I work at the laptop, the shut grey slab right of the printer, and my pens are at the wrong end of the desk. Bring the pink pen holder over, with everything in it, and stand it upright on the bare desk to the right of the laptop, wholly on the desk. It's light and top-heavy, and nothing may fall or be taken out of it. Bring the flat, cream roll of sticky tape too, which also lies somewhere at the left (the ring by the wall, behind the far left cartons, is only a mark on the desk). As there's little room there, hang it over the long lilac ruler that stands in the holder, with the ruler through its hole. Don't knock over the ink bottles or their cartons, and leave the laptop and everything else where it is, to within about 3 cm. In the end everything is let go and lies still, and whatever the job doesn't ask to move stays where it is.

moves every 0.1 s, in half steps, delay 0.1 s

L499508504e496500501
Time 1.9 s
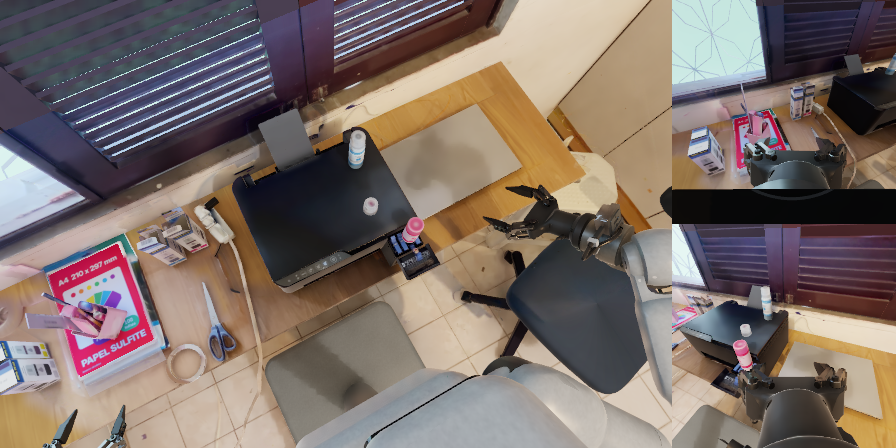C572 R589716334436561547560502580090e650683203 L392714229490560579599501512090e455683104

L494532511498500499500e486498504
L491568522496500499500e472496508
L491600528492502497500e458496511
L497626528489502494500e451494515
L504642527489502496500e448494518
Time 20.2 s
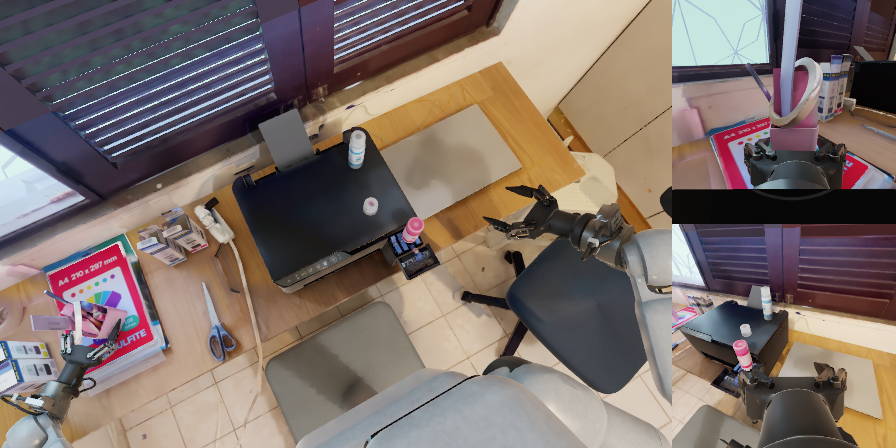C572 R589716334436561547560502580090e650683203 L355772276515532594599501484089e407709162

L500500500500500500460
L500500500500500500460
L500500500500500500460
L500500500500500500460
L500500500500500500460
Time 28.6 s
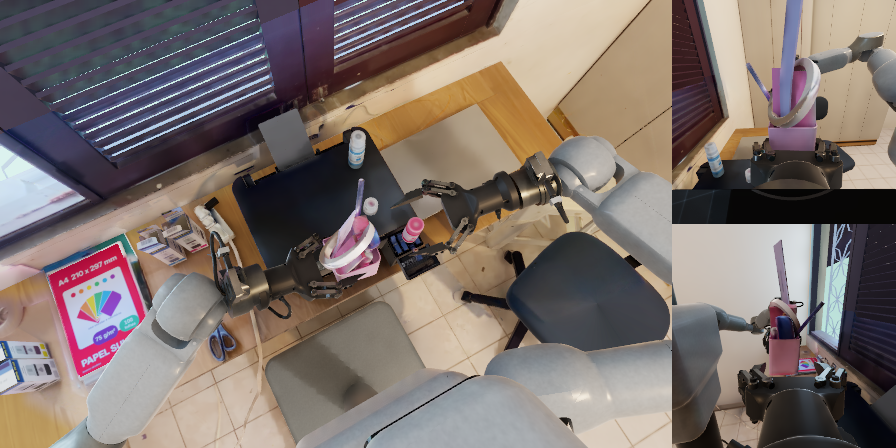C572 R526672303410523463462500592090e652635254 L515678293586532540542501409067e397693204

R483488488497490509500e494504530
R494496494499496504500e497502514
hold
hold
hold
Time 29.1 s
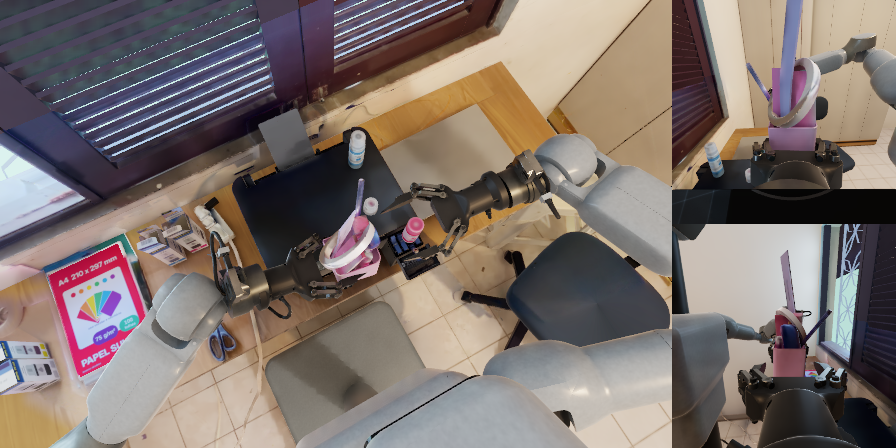C572 R523670300411516457456500590090e651636260 L515678293586532540542501409067e397693204

hold
R489498496
R478496491
R471496486
R478498489
R480500489
R477504488
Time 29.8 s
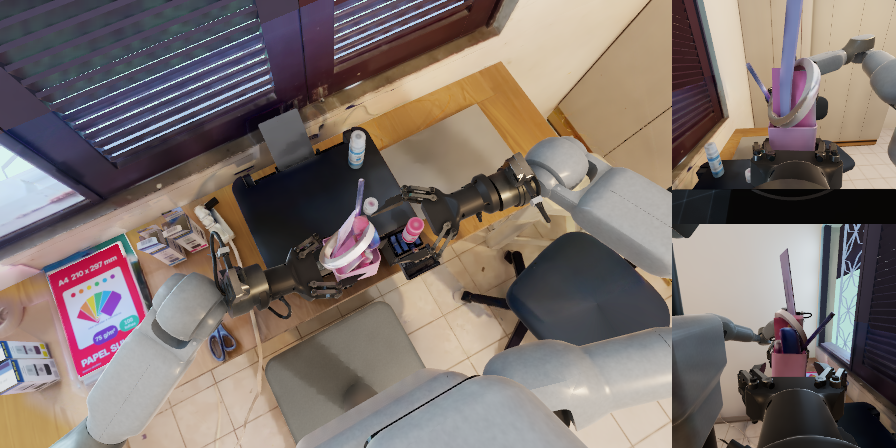C572 R518669299411516457457500590090e651637261 L515678293586532540542501409067e397693204

R475504485
R477504486
R480504489
R482504490
R482504490
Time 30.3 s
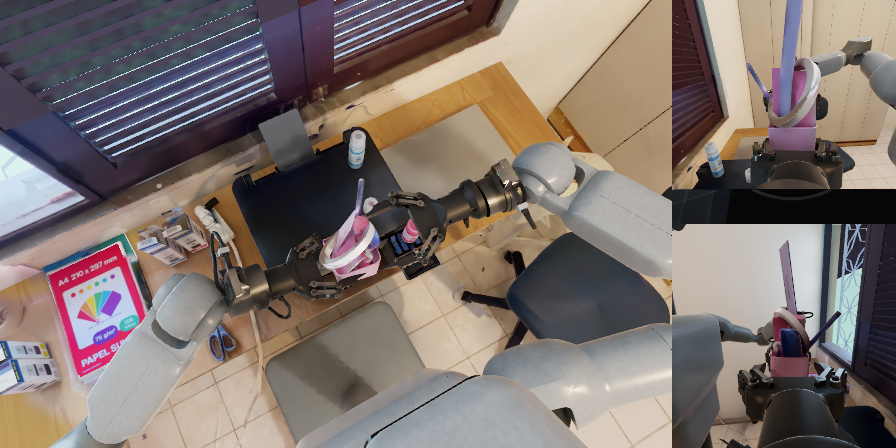C572 R513669296411516457457500590090e651639263 L515678293586532540542501409067e397693204

R484504491
R486504491
R487504494
R489502494
R491502495
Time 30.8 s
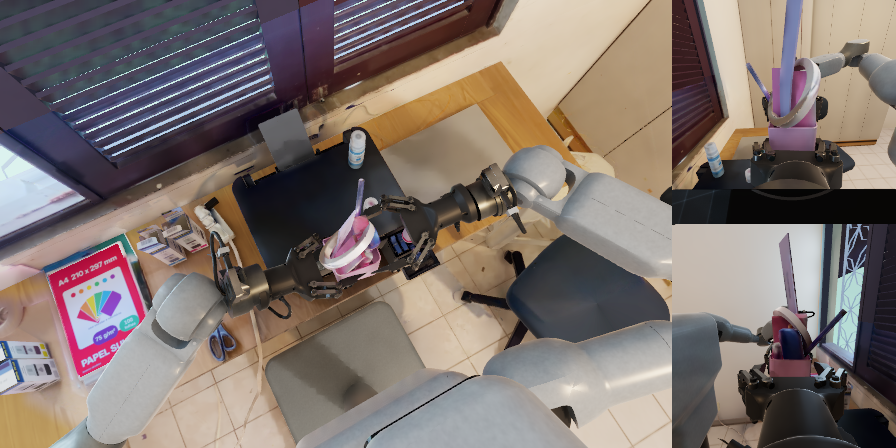C572 R510670295411516457457500590090e651641265 L515678293586532540542501409067e397693204

R491502495
R491504495
R489504494
R489502494
R489502494
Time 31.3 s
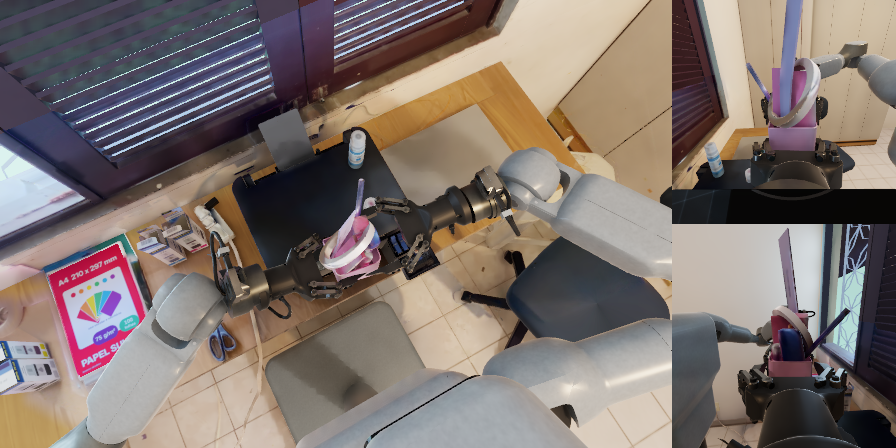C572 R507670294411516457457500590090e651643267 L515678293586532540542501409067e397693204

R491502495
R491502495
R491504495
R489504494
R493502496
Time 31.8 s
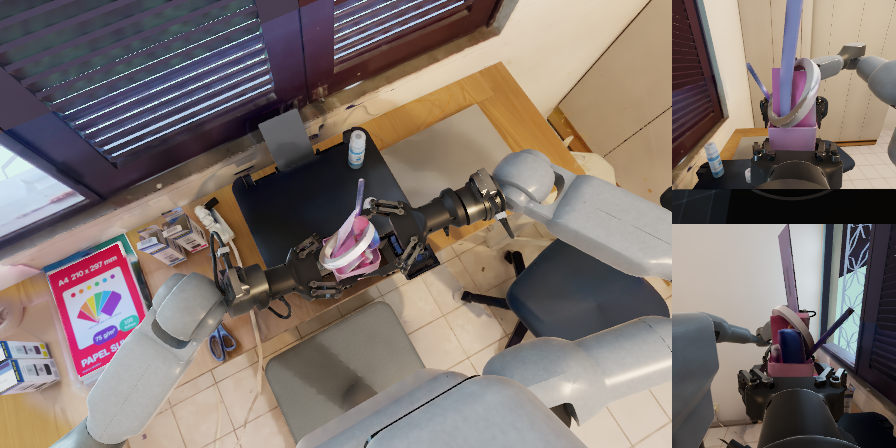C572 R505671293411516457457500590090e651645268 L515678293586532540542501409067e397693204

R497500497500498500460
R499502497500500500460
R500502500500500500460
R500502500500500500460
R500502500500500500460
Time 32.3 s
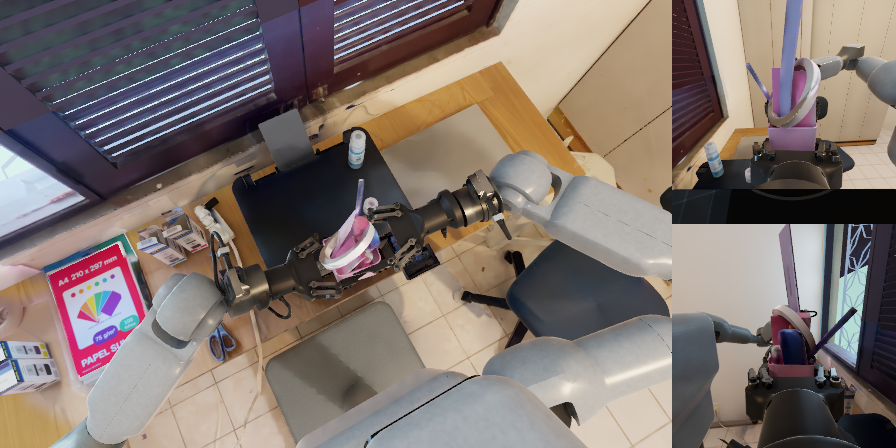C572 R504671292411516457456500590067e651646269 L515679293586533540542500409067e397693204

R500502500500500500460
hold
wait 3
L502500501500500500523
L502500501500500500523
L500500500500500500521
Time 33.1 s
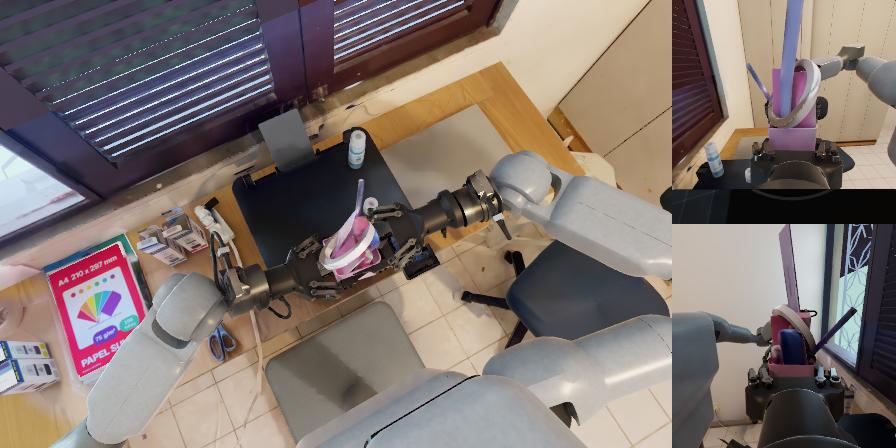C572 R505671292411516457456500590067e651646269 L515678293586532540542501409075e397693204

R500494500 L500502500500500500507
R500494500
hold
hold
L485492493
L469482485
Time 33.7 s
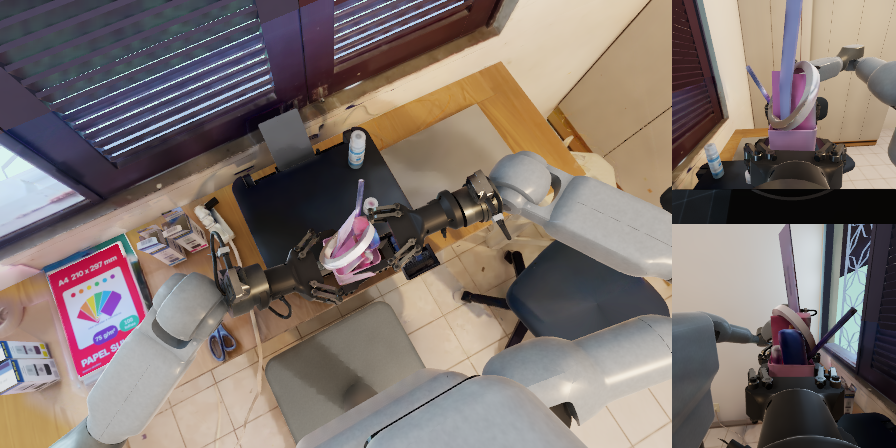C572 R505671292411516457456500590067e651646269 L515678293586532540542501409089e397692203

L448466480e474446445
L437456475e472430434
L426454475
L429454472
L435456478
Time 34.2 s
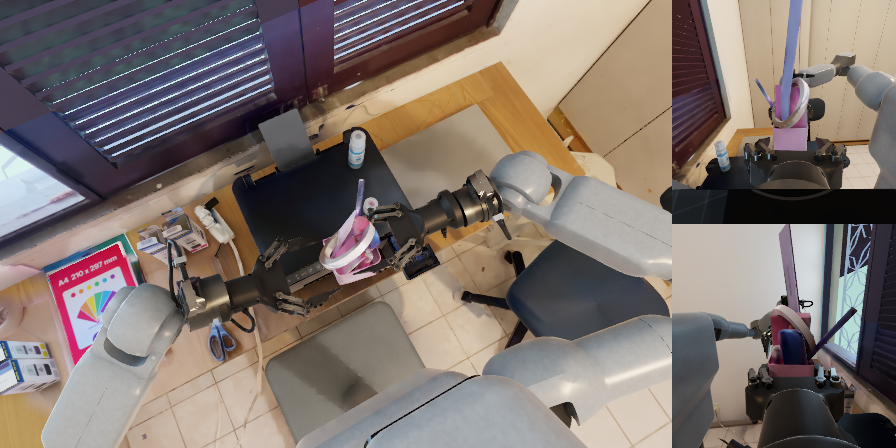C572 R505671292411516457456500590067e651645269 L501669286586532539541500409089e392681191

L443460481e492452447
L468478489e495462465
L487494500
hold
hold
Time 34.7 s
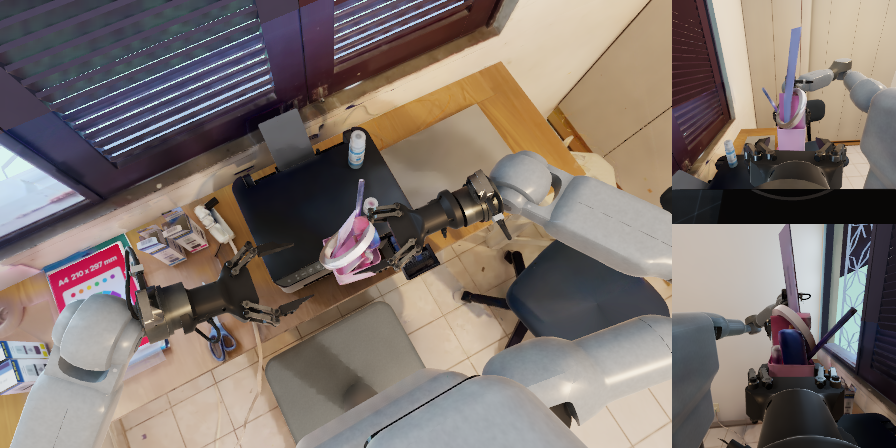C572 R505671292411516457456500590067e651646269 L492663283586532540542501409089e391675182

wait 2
R501500504e499502502
R501500515500504500490e500504500
R503502535499510502490e503504497
R508502553499514502490e504506493
R514500572501518504490e505506491
R521500589501524504490e506508487
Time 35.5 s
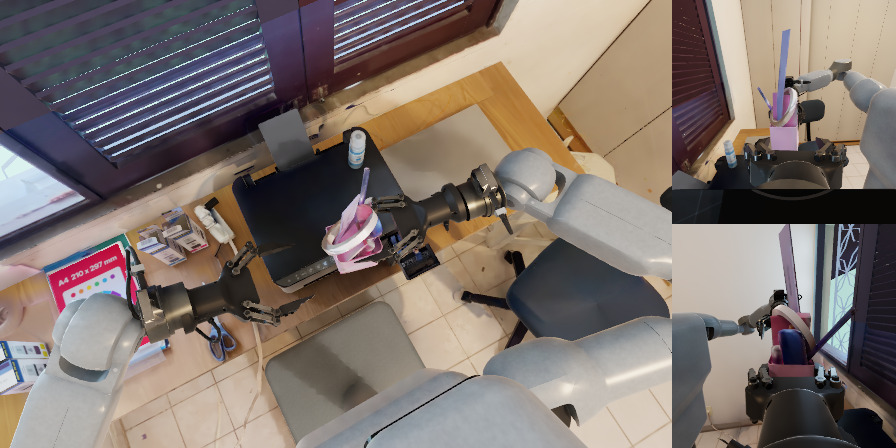C572 R506671299409515463462499593067e651646268 L492663283586532540542501409089e391675182

R529504602501528504490e508510484
R538502614502530507490e508510484
R549504626502534507490e508512482
R561510634500536506490e511516480
R574510639502538507490e511520478
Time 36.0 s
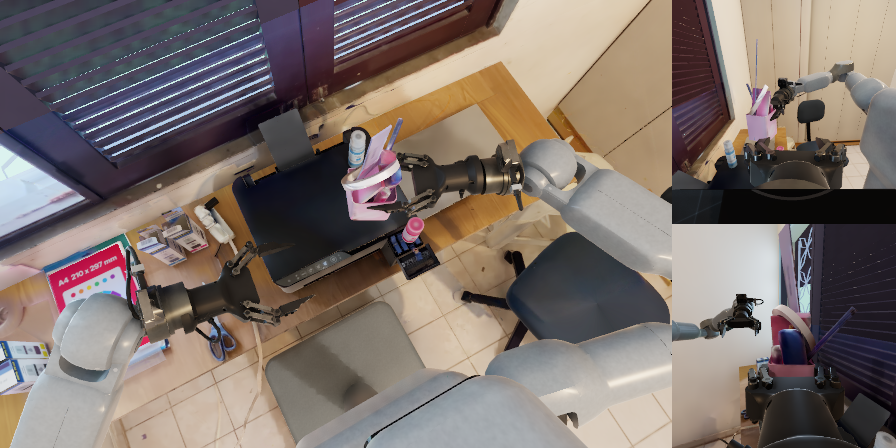C572 R515672326401510486486498599067e653649264 L492663283586532540542501409089e391675182

R587514643502542507490e511522478
R602520644502544507490e510524476
R615528642500544506490e509526478
R628536640500544506490e509530480
R639542633500546506490e509534480
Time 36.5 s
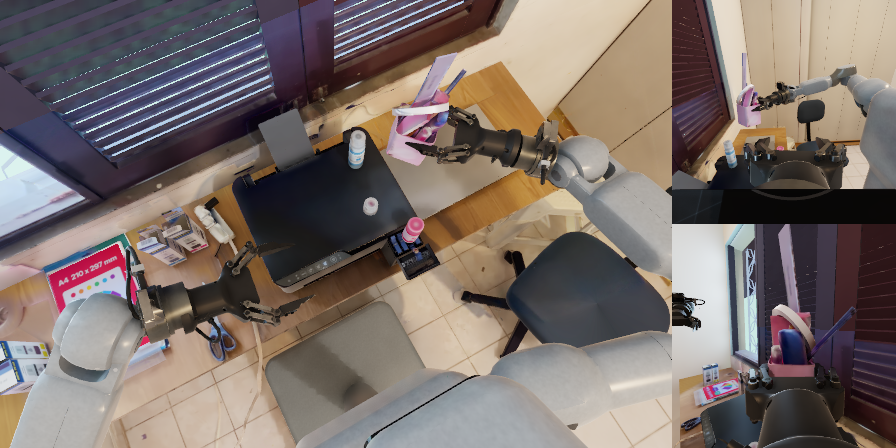C572 R540677361403505522522498598067e656655259 L492663283586532540542501409089e391675182

R649552623498546506490e509536480
R652560612498544506490e506538483
R657568603498544506490e504542487
R657578590496544505490e504544487
R656586575495542503490e502544488
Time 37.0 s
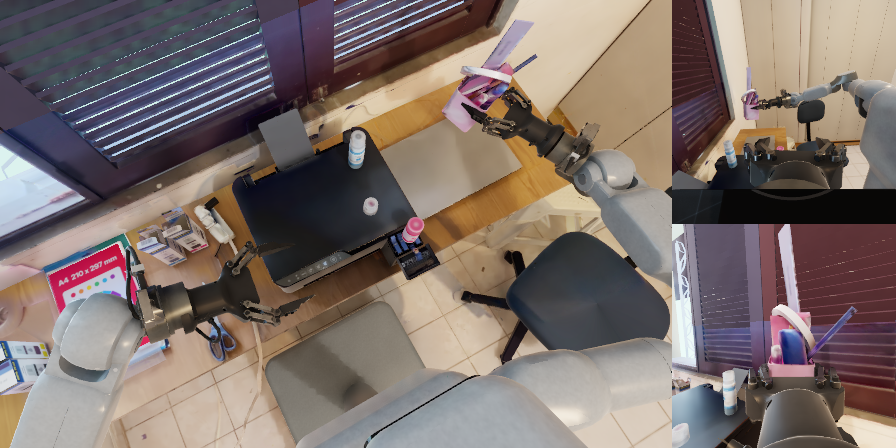C572 R577693389418501557557502582067e657663255 L492663283586532540542501409089e391675182

R652592563495540503490e501544492
R647598553495538503490e499544497
R637602544496536501490e496546501
R626604534494534498490e495544503
R614602525494532498490e494542504
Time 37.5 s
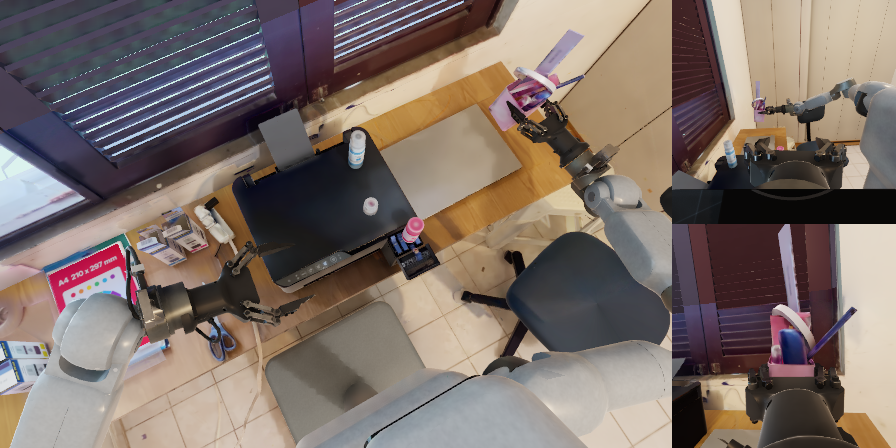C572 R614717402441504581581506558067e657674254 L492663283586532540542501409089e391675182

R604600518494528498490e491542508
R593598512495524496490e491540509
R583590509496522494490e490536511
R572584505496520494490e489534513
R562576504496518494490e489530513
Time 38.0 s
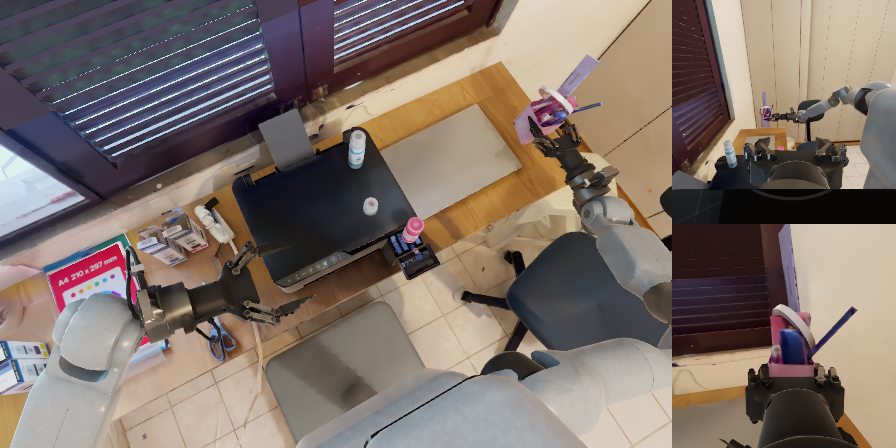C572 R639742404461510592592506538067e655684256 L492663283586532540542501409089e391675182

R554568503496516494490e489528513
R546560503496514494490e489524515
R537552502498512493490e491522516
R531542502498508493490e491518514
R525534502499506496490e492516512
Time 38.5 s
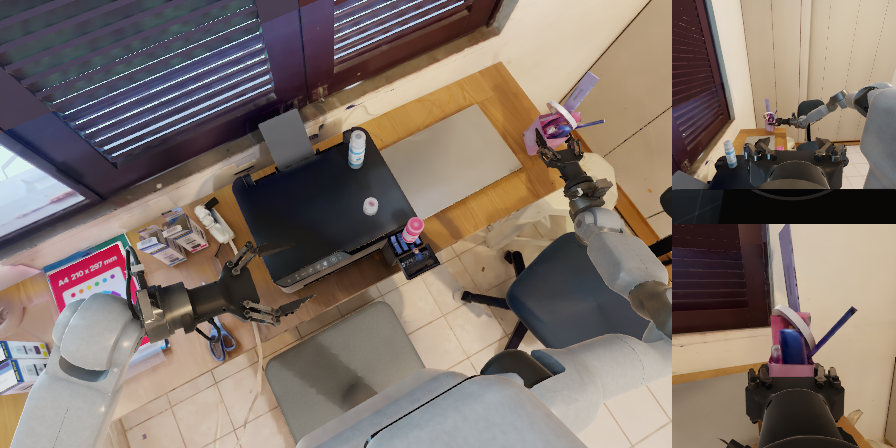C572 R651758404474515595596503526067e653690259 L492663283586532540542501409089e391675182

R520524503499506496490e492512510
R514518503499504496490e496508507
R506508502e498504506
R504502501e499500504
hold
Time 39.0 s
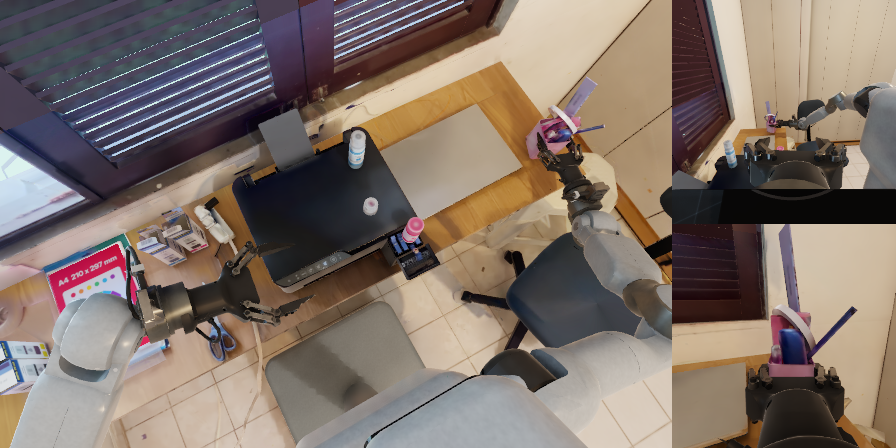C572 R655763404477517596597501523067e651692261 L492663283586532540542501409089e391675182

hold
R499496502
R499496502
hold
hold
hold
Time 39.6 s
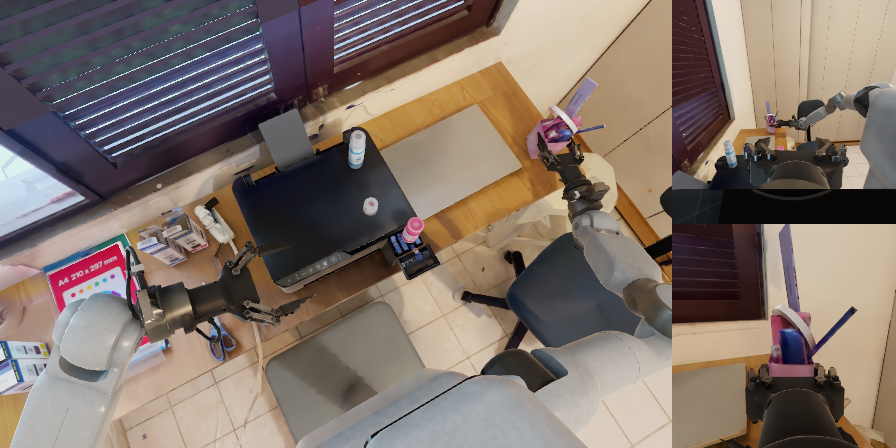C572 R655763404478516596597500523067e651692261 L492663283586532540542501409089e391675182

hold
R500504500
R500508500
R500510500
R501512498e493538477
R501512498e491544472
R507506498503504505490
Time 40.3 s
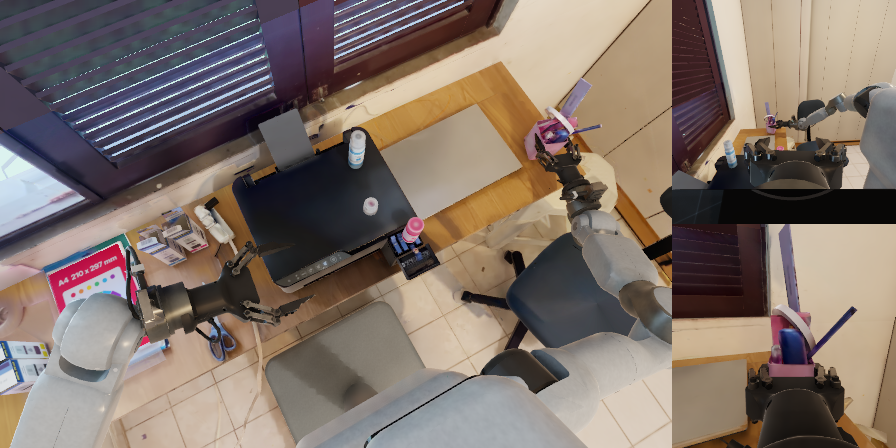C572 R654765405476517596597499524067e650695260 L492663283586532540542501409089e391675182

R504510499
R500510500
R500512500
R501512498e491526489
R501512498e490528486
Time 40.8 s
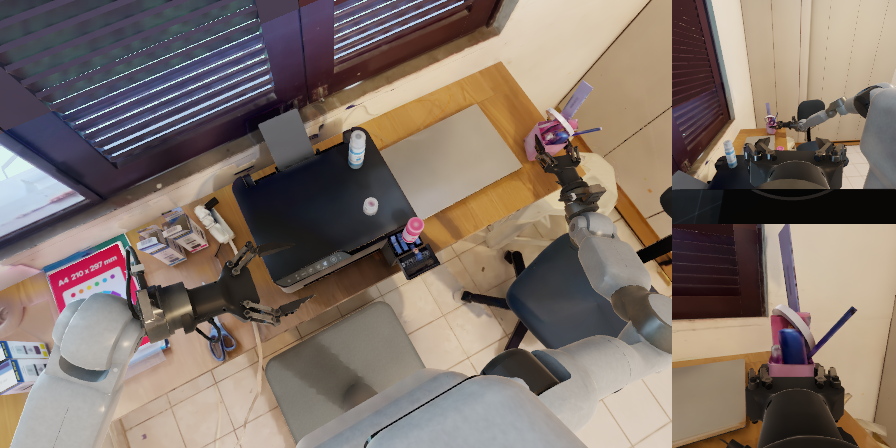C572 R654767405477516596597500523067e649701258 L492663283586532540542501409089e391675182

R504508499
R502510501
R500510500
R499512497
R499514497
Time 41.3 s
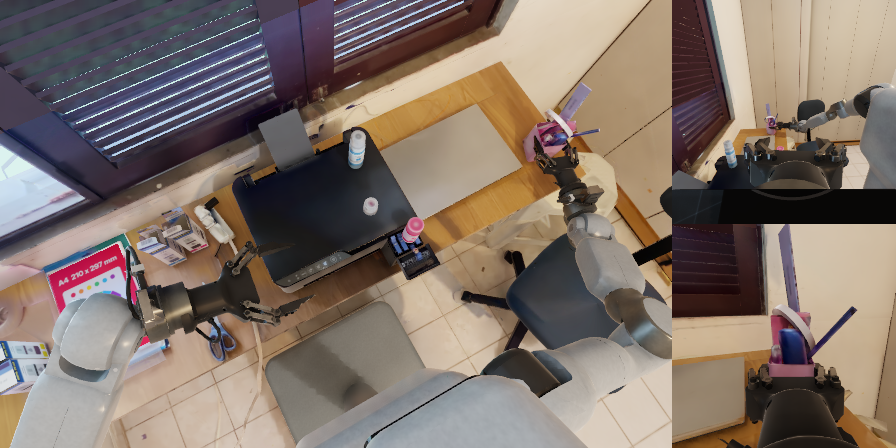C572 R655768405477516596597500523067e647705257 L492663283586532540542501409089e391675182

R499516497e490522492
R499520496e489524490
R500500500500500500490
hold
hold
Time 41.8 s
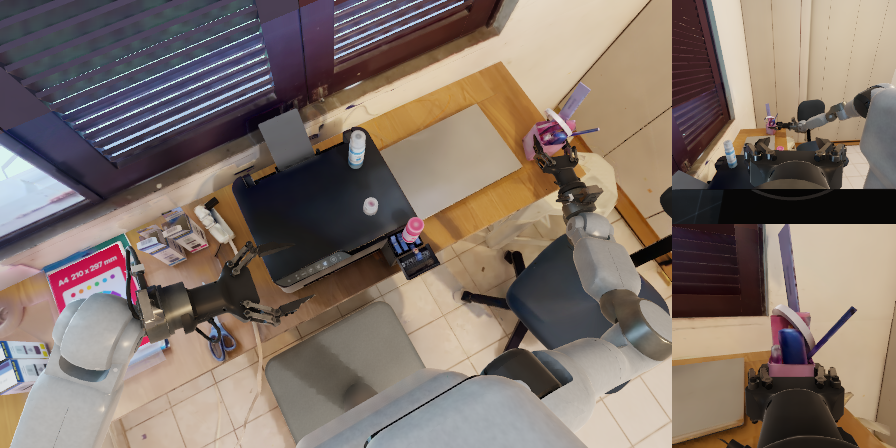C572 R654768405477515596597499523067e645707257 L492663283586532540542501409089e391675182

hold
hold
R500502500500500500523
R500502500500500500523
R500502500500500500521
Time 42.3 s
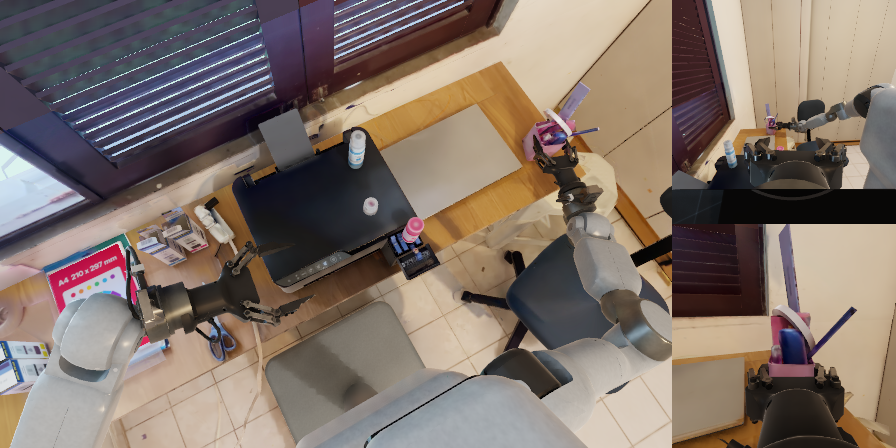C572 R654768405477515596597499523075e646707257 L492663283586532540542501409089e391675182

R501504498500500500507
hold
hold
hold
hold
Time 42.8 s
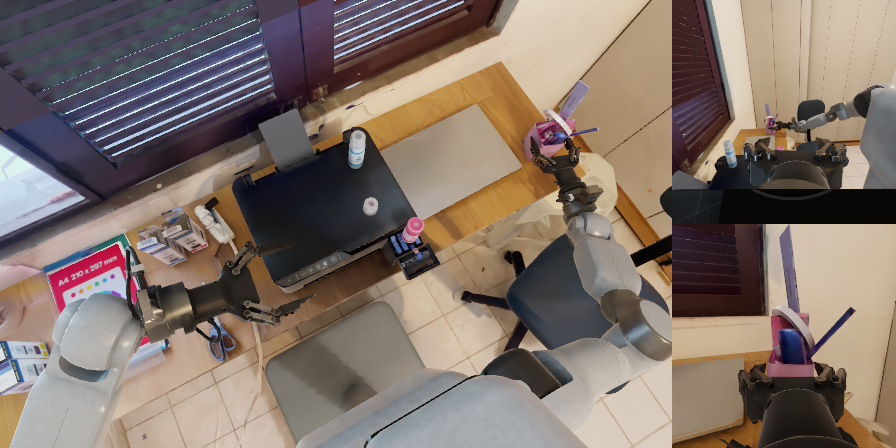C572 R655768405477515596597499523089e646707256 L492663283586532540542501409089e391675182

R504490482
R505478466
R511464441
R513456424
R516454415e532450411
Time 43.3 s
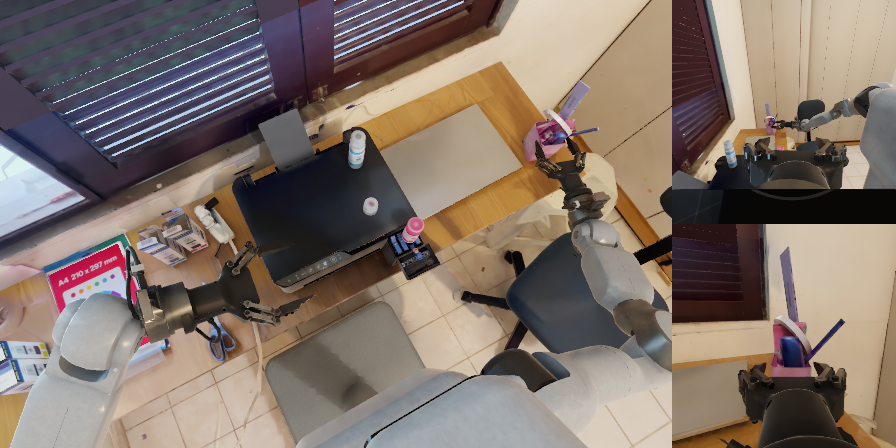C572 R656762398477514596597499523089e650701249 L492663283586532540542501409089e391675182

R516456413e522460404
R520460422
R518468432
R511482461
R506494483e498500480
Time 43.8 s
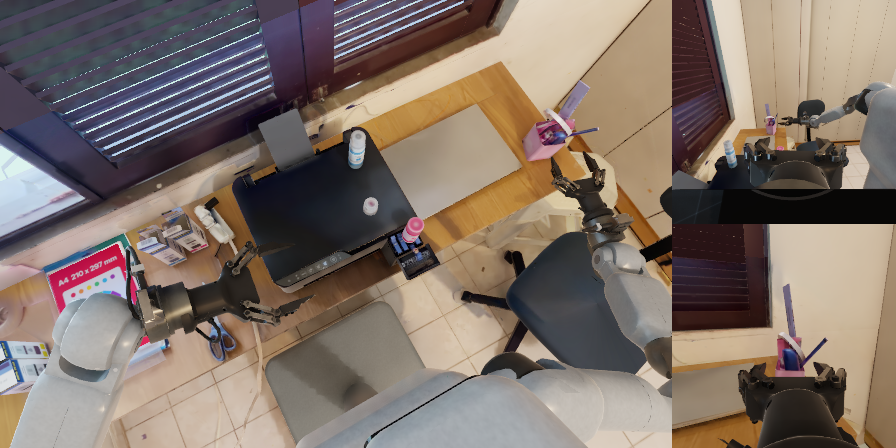C572 R659753381477514596597499524089e655692232 L492663283586532540542501409089e391675182

Re498506493
R499496502
hold
hold
hold
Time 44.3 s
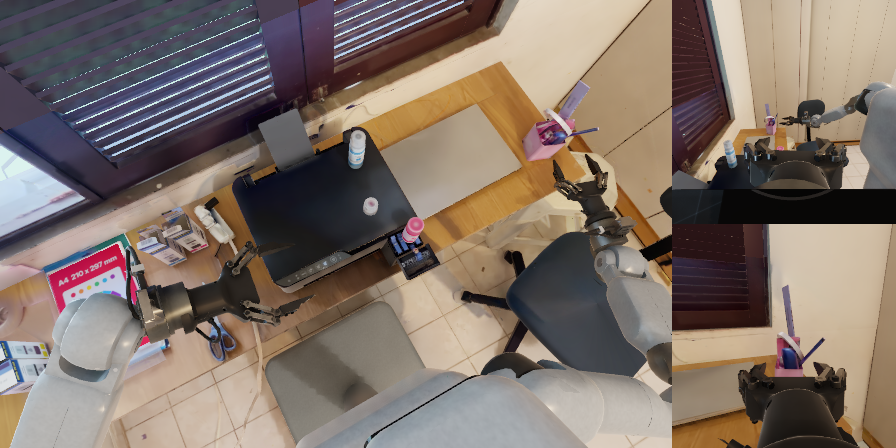C572 R659752379477515596597499523089e655692230 L492663283586532540542501409089e391675182

hold
hold
hold
hold
hold
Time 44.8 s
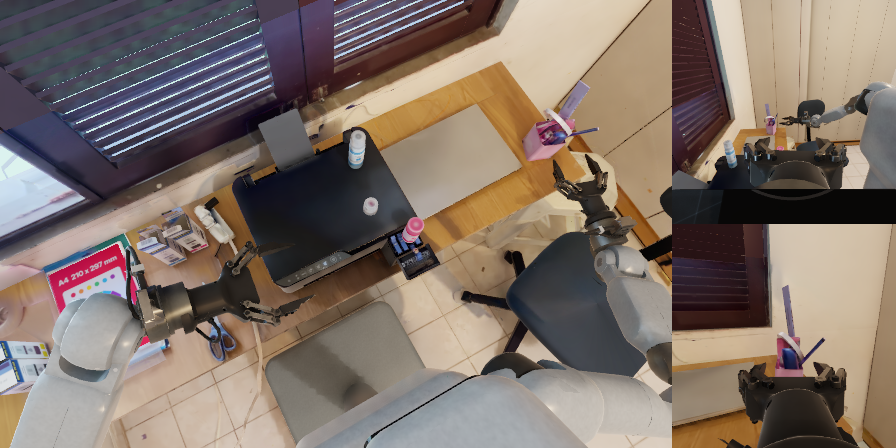C572 R659752379477515596597499523089e655692230 L492663283586532540542501409089e391675182

hold
hold
hold
hold
hold
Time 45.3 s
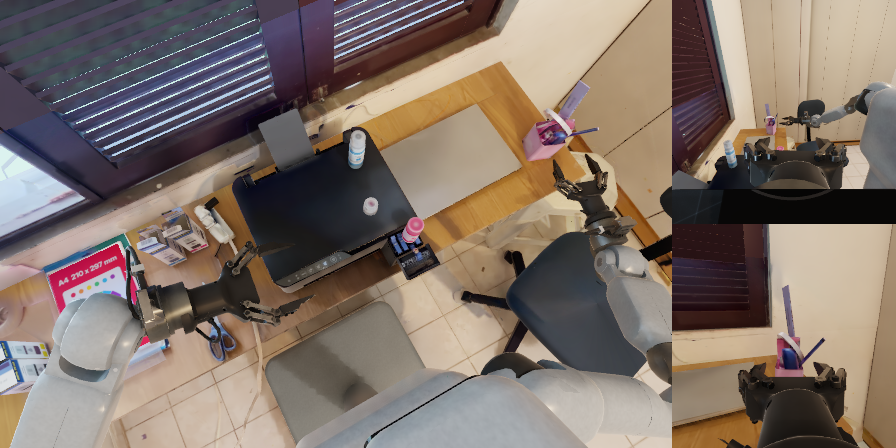C572 R659752380477515596597499523089e655692230 L492663283586532540542501409089e391675182

done
